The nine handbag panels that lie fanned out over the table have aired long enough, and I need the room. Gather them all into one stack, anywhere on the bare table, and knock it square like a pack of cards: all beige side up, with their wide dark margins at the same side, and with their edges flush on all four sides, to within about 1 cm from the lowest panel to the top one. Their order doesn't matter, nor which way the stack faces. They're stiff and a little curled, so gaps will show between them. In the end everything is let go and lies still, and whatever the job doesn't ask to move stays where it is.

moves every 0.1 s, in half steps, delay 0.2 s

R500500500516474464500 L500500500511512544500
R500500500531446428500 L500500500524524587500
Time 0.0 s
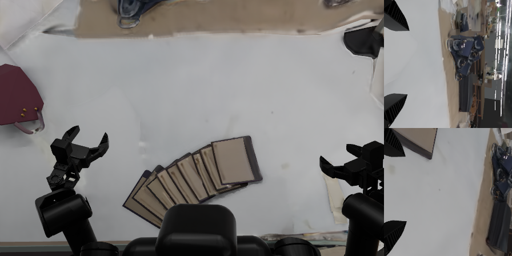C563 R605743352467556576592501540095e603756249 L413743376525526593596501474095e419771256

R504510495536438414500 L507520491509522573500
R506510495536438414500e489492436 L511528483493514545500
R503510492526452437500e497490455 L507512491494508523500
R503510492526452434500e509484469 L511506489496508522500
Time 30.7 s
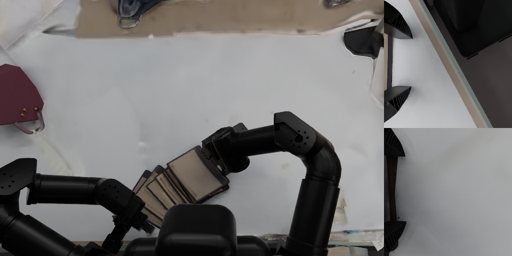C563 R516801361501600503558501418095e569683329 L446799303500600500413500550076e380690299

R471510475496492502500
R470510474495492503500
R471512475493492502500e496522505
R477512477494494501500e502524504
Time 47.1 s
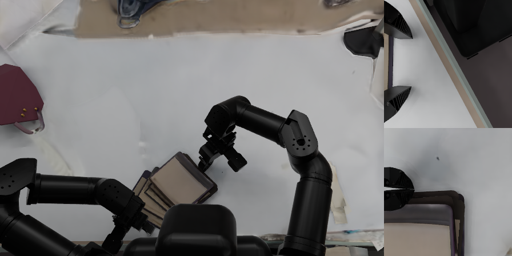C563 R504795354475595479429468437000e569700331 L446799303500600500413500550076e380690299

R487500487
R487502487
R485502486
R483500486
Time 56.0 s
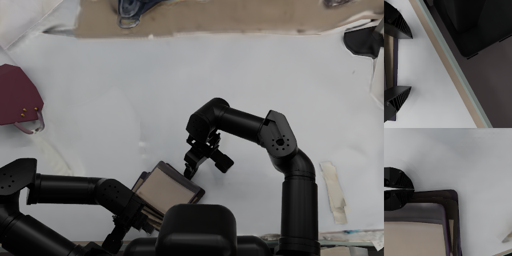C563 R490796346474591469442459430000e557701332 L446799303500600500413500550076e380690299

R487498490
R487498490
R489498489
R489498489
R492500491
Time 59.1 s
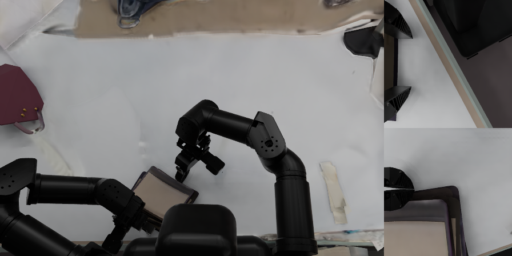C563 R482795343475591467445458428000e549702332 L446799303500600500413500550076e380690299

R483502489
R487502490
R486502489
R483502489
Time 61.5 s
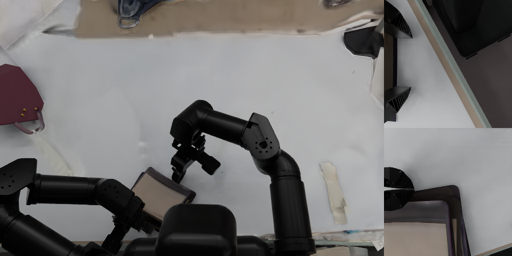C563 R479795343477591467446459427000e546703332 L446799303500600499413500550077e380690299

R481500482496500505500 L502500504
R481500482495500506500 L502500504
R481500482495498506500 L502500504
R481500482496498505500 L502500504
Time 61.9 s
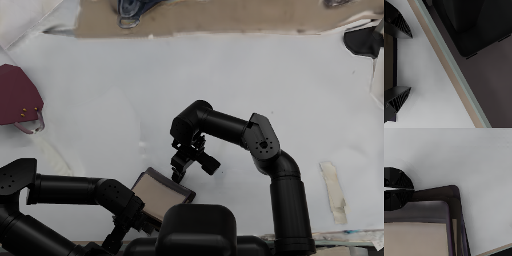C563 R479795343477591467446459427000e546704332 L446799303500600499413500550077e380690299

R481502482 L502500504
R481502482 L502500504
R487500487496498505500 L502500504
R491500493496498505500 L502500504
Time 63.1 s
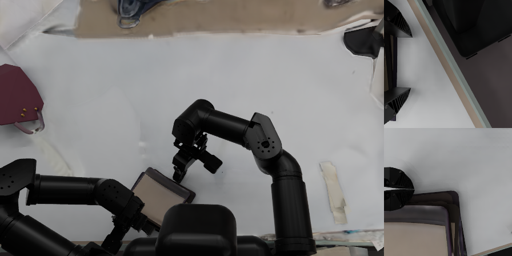C563 R481794343477591466449459424000e547702332 L445799303500600499413500550088e379690298

R517478514514482495500 L482508501
R514474508512478497500 L479506507
R515474507512478497500e501458498 L479504507
R516478505512478497540e504458498 L480500510500502500500
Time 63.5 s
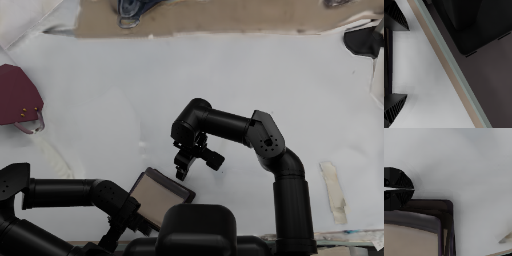C563 R484791344483594471458466416000e548698332 L441800303500600500413500550094e377691295

R519482508514478495540 L481500508500506500500
R519484502514478495540 L481498511500510500500
R519486502514478498540 L481498511500512500500
R517488498514478498540 L481498515502514501500
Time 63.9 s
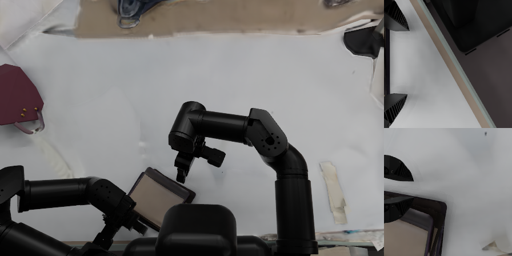C563 R486787343489596476472474408038e549691332 L438801304500600499416501554094e376691293

R516488495512478497540 L483498515502516501500
R516490492512478497531 L486498522500520500500
R518492494514478498519 L488498529500526500500
R513496500510486500509 L492496524502516501500
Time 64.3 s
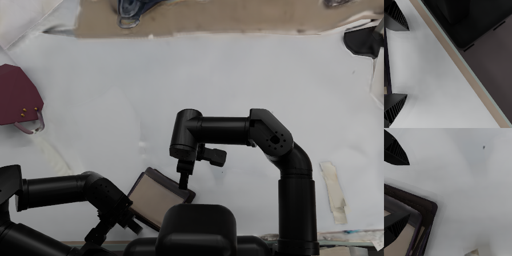C563 R488786340494598481488481403086e551688332 L435801307500600499423501564094e376689293

R512496497508486499500 L498498519502520501500
R518498494512482497500 L501500521500528500500
R514498495508488499500 L502498514500520500500
R513500500508490499500 L500498513502518501500
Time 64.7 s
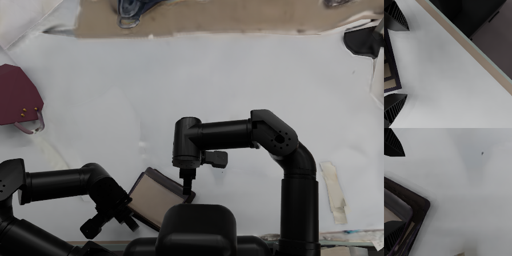C563 R491786336496599487500487401095e553686331 L434801311500600499435501576094e378687296

R514502498510488497500 L501500511500522500500
R515502494508488499500 L503500512500522500500
R512500501507492501500 L499500507500514500500
R510500503507494498500 L501500506500512500500
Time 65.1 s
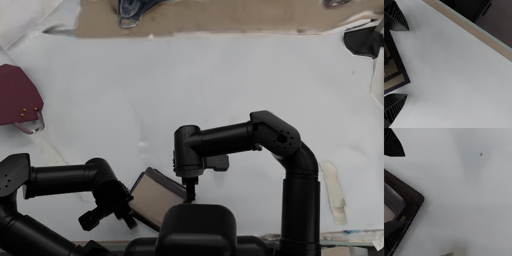C563 R492786333498599490509490401095e554685331 L434801314500600500446500584094e381686299

R509500502507492498500 L501500506500514500500
R511502499507492498500 L501498506500516500500
R510502500507494501500 L501498506499514502500
R510502500506494499500 L501498506502512501500
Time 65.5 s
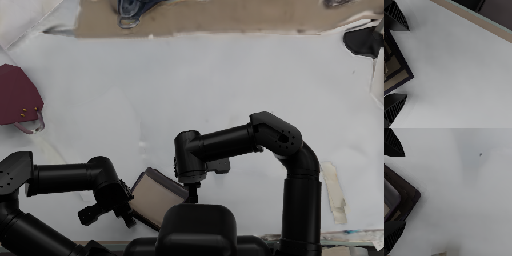C563 R493787331499600493515493401095e555684331 L434801316501600500454500589094e382686301

R509500502506494499500 L499500507502512501500
R508500503506496499500 L500500503500510500500
R506500505506496499500 L500498503500508500500
R508500506 L499498502500506500500
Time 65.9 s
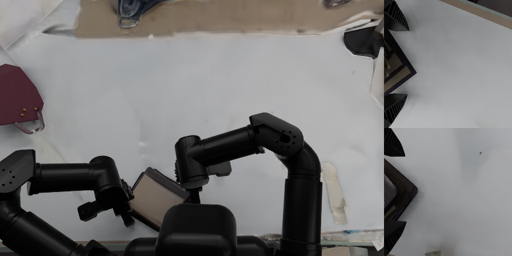C563 R494788329499600495519495402095e555684331 L434801317500600500462500592094e383685302

R508500506506498499500e507508501 L499498504500506500500
R508500506506498499500e507508501 L501498506500508500500e508490506
R505502504504496501500 L501498506500508500500e508490506
R505502506 L500498503500506500500
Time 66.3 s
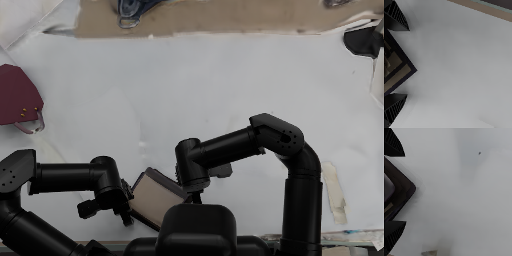C563 R495788328500600497522497403095e556685331 L434801318500600500466500594094e383685302

R505502504503498500500 L500498503502506501500
R506502502504498498500 L500498503502508501500
R508502503506496499500 L500498503500508500500
R507502501 L498498503499506502500
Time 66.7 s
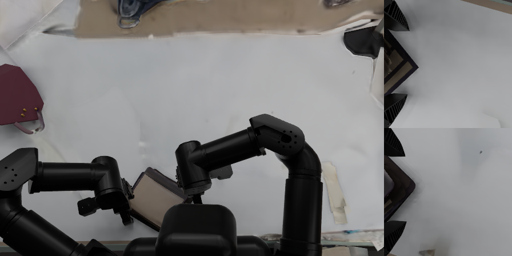C563 R496788328500600498524498403095e556686331 L434801319500600500471500596094e384683303

R506502505503498500500 L498498503499506502500
R505500506
R504500508
R503500510
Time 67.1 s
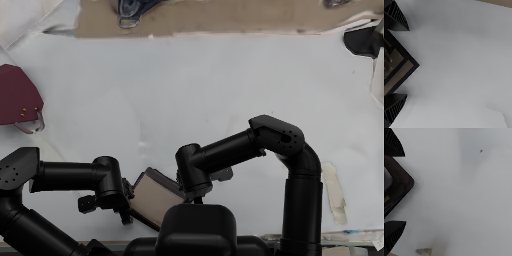C563 R496789326500600499527499404095e556686331 L434801319500600499474501597094e385683303

R504500511
R504498511
R501498508
R501498506
R501498506
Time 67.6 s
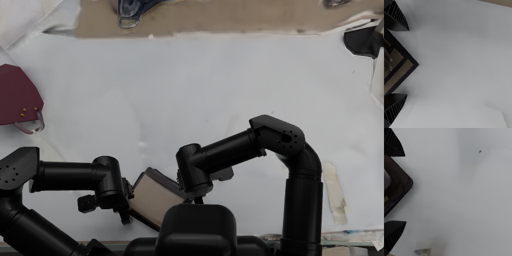C563 R497789327500600499527499404095e556686331 L433801319500600500474500597094e385683303

hold
hold
hold
hold
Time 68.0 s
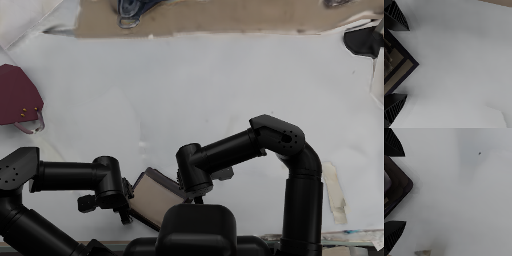C563 R497789327500600500527500404095e556686331 L433801319500600500474500597094e385683303

R496512502
R493524502 L500502500
R490530497 L497502500
R491522498
R491522498
R488528499 L500502500
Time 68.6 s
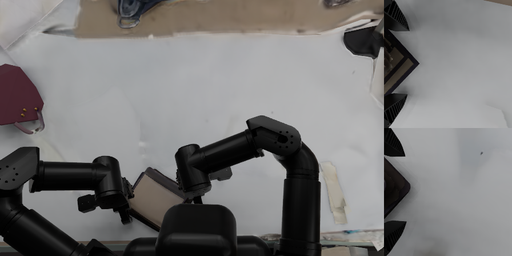C563 R496793329500600500526500403095e554688332 L433801319500600500474500597094e385683303

R488532496
R492522497 L500504500
R490520497 L500504500
R486522499e490532503
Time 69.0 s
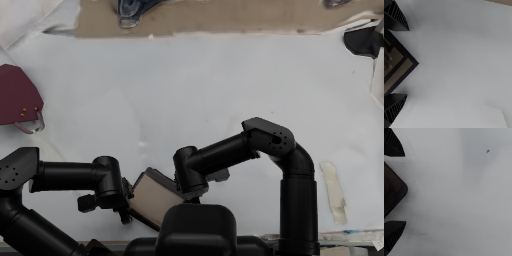C563 R494798329500600500526500403095e552692332 L433801319500600500474500597094e385683303

R489516494e496530502
R489510491 L502502501
R487508497 L502504501
R485508496
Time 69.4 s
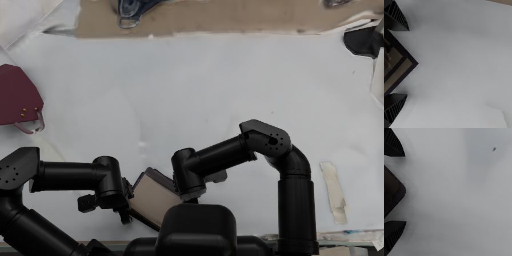C563 R493801329500600500526500403095e551696332 L433802319500600500474500597094e385683303

R487504495
R488502493
R488502493
R485502493
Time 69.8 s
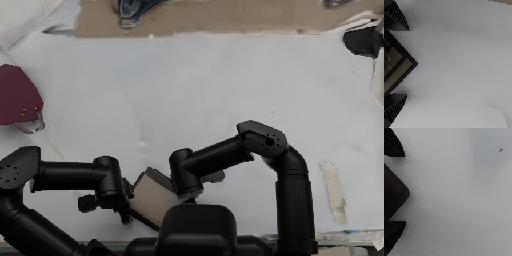C563 R491802329501600500526500403095e549697332 L433802319500600499474500597094e385683304

R484500495e493514499
R484500495e493516499
R484500495
R484500495
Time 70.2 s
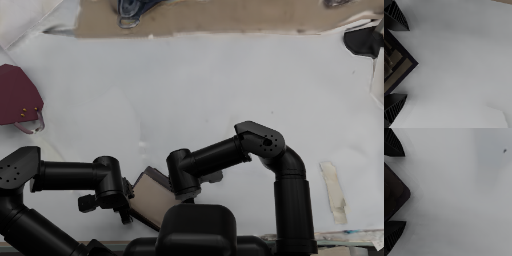C563 R489802329501600500526500403095e548698332 L433802319500600500474500597094e385683304

R484500495 L500500500500500503500
R484500495
R484500495
R484502495
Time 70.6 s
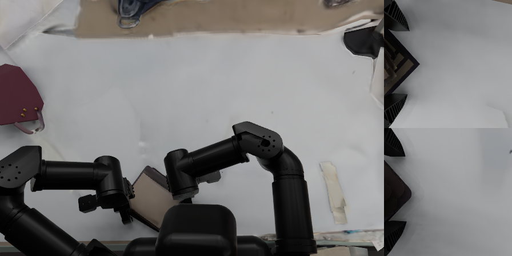C563 R487802329501600500526500403095e547699332 L434802320499600500474500597094e385683304

R484502495
R484500495
R481500495
R485500493
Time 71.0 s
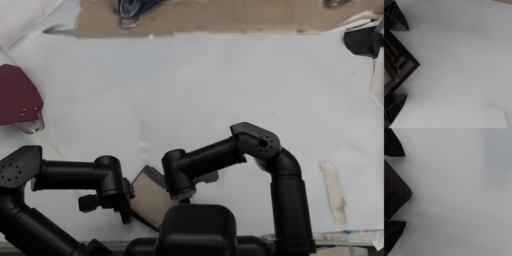C563 R486802329501600500526500403095e545700332 L433802319499600500474500597094e386683305

R485502493
R485500496
R485500496
R485500493
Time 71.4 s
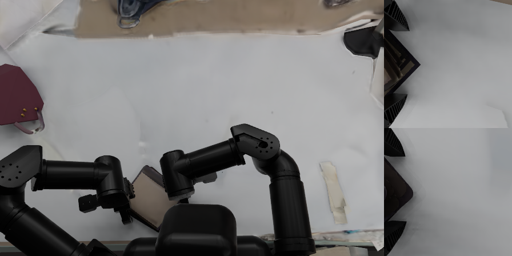C563 R485802329501600500526500403095e545704331 L433802319498600500474500597094e386683305

R485500493
R483502492
R482500494
R481500492 L500500500499500502500
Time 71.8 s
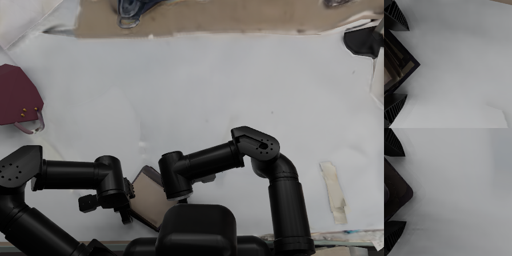C563 R484802330502600500526500403095e545709331 L433802319498600500474500597094e386683305

R483500492
R483500489
R481500492
R479500491
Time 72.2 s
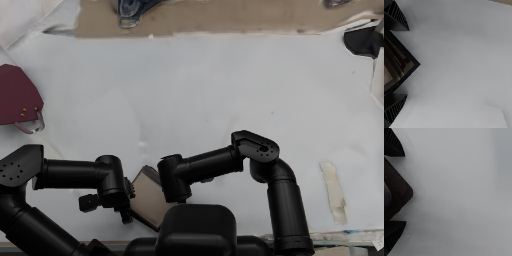C563 R483802330502600500526500403095e545715330 L433802320498600499474500597094e386683305

R481500492
R481498492
R485498493 L504500498
R484498495 L504500498
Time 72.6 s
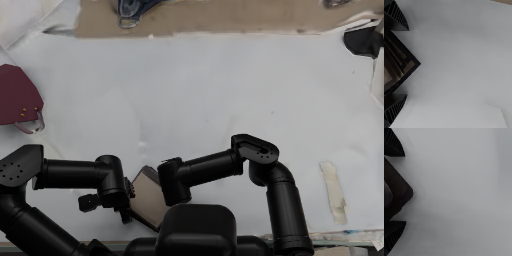C563 R482802329502600500526499403095e545717329 L433802320497600500474500597095e386683305

R484498495 L504500498
R485498493 L504500498
R485498493 L504498498
R484498495 L504498498
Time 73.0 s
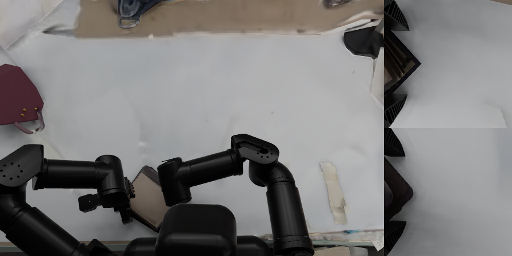C563 R482802329502600500526499403095e545718329 L433802320497600500474500597095e386683305

R484498495 L504500498
R484498495 L504500498
R485496496 L504498498
R485496496 L504498498
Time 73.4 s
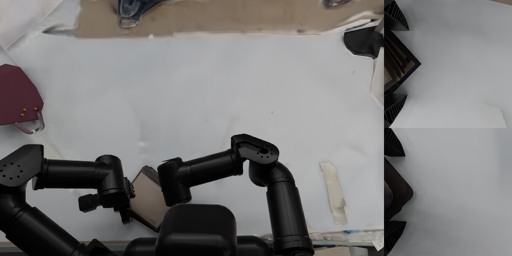C563 R482802329502600500526499403095e545718329 L433802320497600500474500597095e386683305

R485498493 L504500498
R487488497 L501492496
R488480499 L495484494
R489478504502498501494 L489482494500500500494
R491482505502498501494 L487486497502500501494
